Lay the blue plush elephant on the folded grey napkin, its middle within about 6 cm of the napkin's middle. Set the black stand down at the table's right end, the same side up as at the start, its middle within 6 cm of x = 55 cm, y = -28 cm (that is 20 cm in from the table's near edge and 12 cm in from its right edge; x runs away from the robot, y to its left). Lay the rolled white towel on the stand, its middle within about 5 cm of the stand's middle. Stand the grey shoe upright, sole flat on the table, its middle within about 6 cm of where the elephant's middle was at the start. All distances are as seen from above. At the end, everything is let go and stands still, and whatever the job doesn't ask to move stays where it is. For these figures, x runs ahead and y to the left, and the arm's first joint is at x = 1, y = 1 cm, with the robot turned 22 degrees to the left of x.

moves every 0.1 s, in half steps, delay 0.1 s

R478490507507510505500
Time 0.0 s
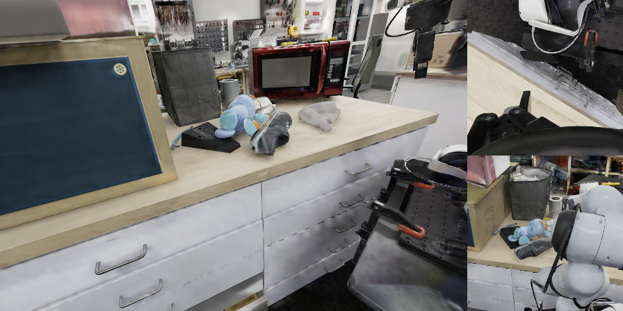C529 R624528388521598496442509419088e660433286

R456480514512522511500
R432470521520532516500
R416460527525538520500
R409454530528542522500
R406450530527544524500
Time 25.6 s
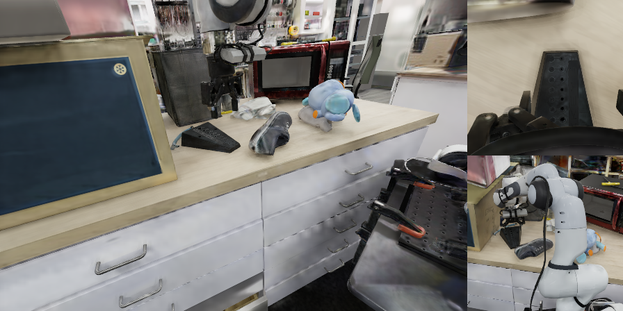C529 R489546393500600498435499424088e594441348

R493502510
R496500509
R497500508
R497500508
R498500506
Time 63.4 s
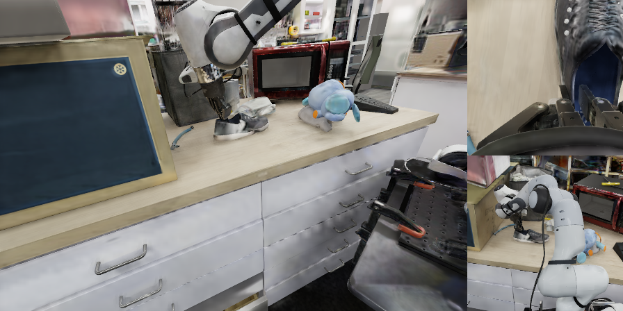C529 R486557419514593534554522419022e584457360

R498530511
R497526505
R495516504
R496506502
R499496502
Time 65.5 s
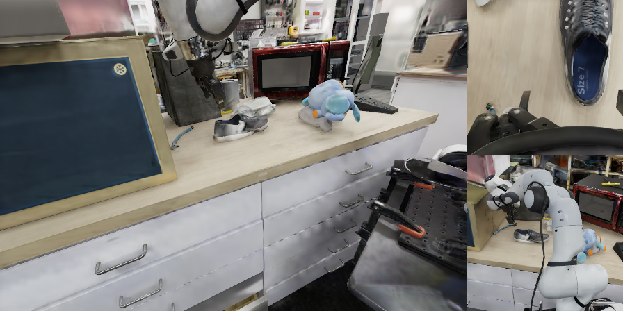C529 R481540413514591539553526419088e583453354

R511498495
R507496497
R506496499
R504494498
R502496497
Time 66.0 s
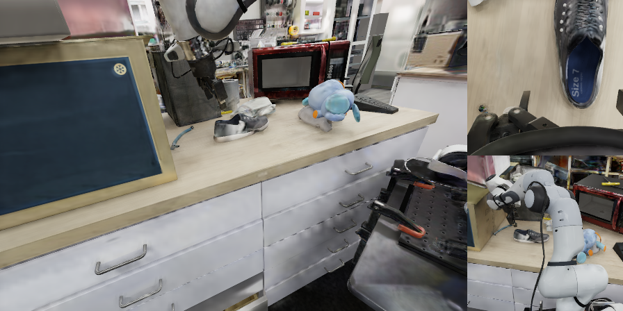C529 R482541413515592537553523419088e584453354

R502496497
hold
hold
hold
hold
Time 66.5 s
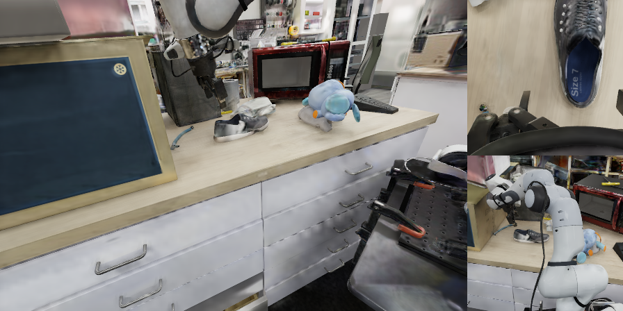C529 R483540413515592537554523419088e584452354

hold
hold
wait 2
R510494517500514507500
R525488534499526512500
R540480552497538518500
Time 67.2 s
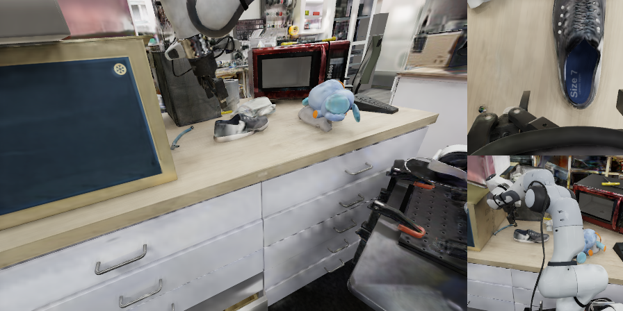C529 R484540413516592536551523418088e585452354

R549476563498546520500
R551474567498550523500
R551476567499552526500
R549478563501552527500
R549478563501552527500
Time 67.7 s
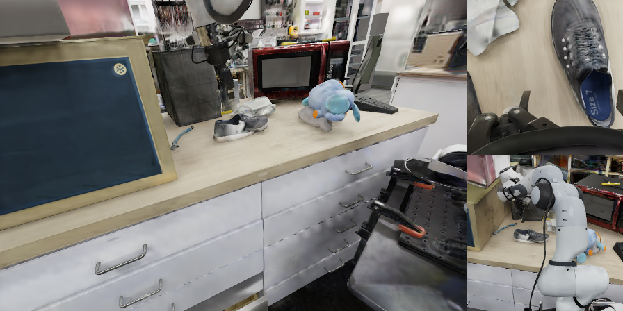C529 R493535425514595528523525406088e591448357

R547480562500552524500
R547482562500552524500
R544484562500552524500
R543486564500552524500
R542488566500552524500
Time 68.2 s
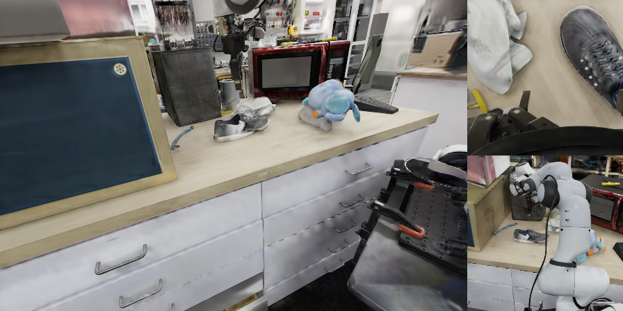C529 R504531437509597523488524404088e598445359

R541490567500552524500
R540494569499552526500
R540496569499552526500
R539498571500552524500
R539500571498552523500
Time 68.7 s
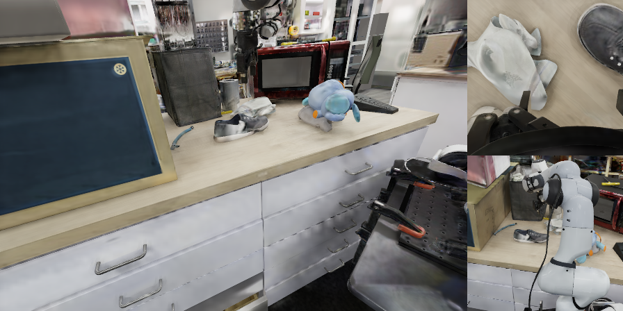C529 R513528450501598519455517413088e603444361

R537502569498552523500
R534502570498552523500
R519502550500538517500
R516504547501536516500
R511506544501534516500
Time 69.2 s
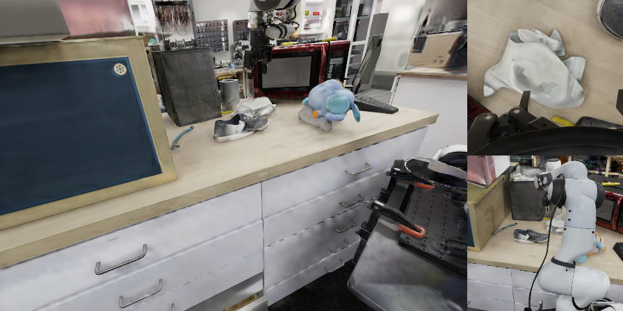C529 R522528462494598518429508430088e607444363

R511506544500532514500
R507508536499524512500
R503508534500520510500
R499508533500518510500
R497510532502518508500
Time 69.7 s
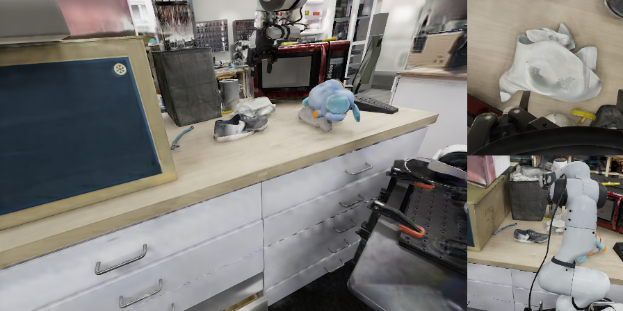C529 R526528467490598518419503442088e609444364

R497510532502516508500
R496510531502516508500
R496512531502514508500
R496512531502514508500
R493514527501512506500
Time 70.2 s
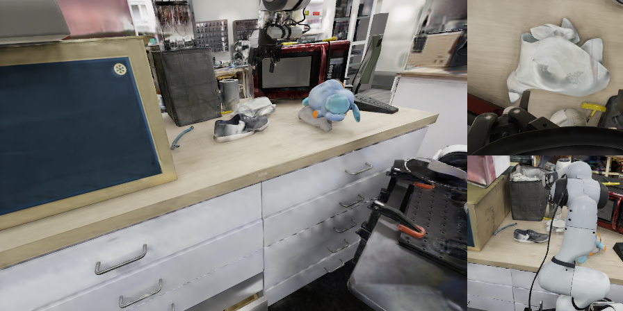C529 R528527470488598518414499449088e610444365

R491514523501510506500
R486514520502506504500
R483514517
R484514516
R484514516
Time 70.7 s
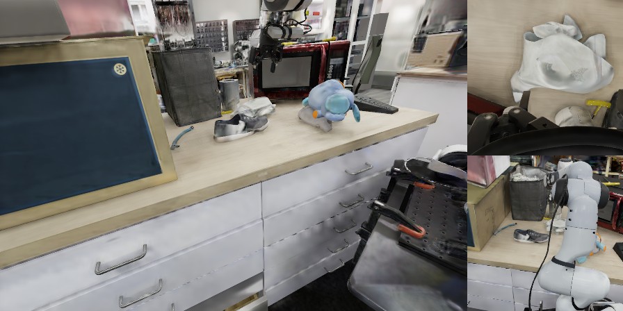C529 R529527472487597519412498452088e610444365

R485514514
R488508511
R492502509
R494496505
R498494503
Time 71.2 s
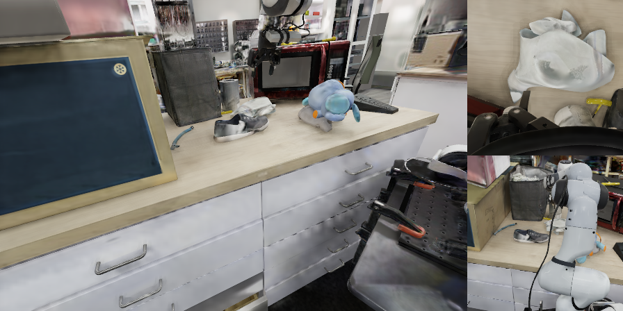C529 R528529473486597519412497453088e609445367

R501496503
hold
R504502498
R504502498
R504502498
R504500498
R504500498
R504500498
R504500498
R504500498
hold
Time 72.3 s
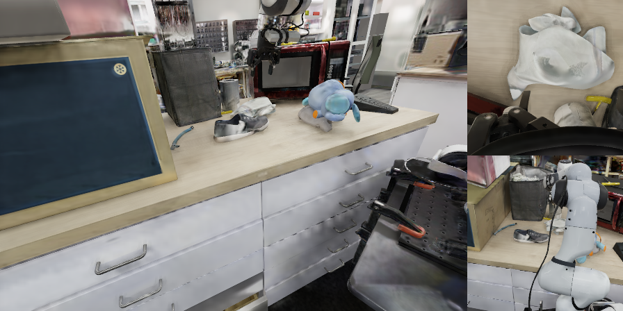C529 R527529474486597520412497453088e609446367

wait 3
R498524506500502500500
R494550513499504502500
R488578521499506502500
R482596529499508502500
R477594533502508504500
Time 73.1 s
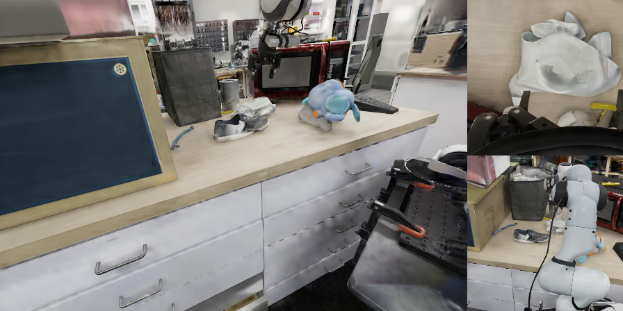C529 R528535474488598518411497455088e608448369

R473592535502504504500
R472588534504502505500
R474576533504502505500
R477566530505502503500
R479552527505502503500
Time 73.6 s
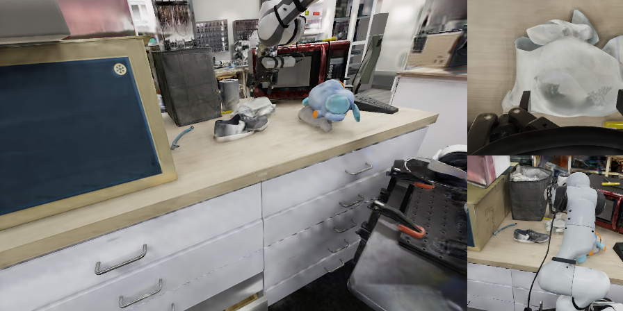C529 R526552477489598517410497456088e604456375

R479540524507502505500
R481524521505502506500
R486512517505502506500
R488504514505502503460
R489504512505502503460
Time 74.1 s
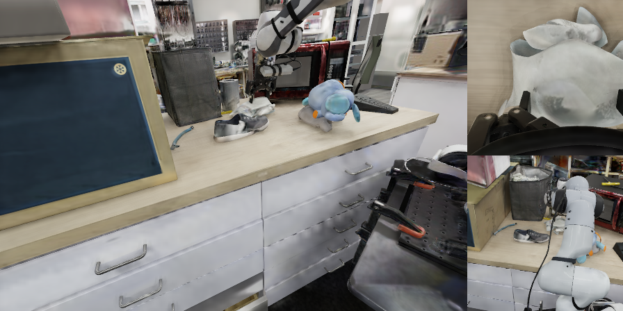C529 R525558479488598517410497456086e602460377

R490506510505502503460
R493516503502502504460
R494520498501500503460
R496522495499500502460
R499520497499500502460
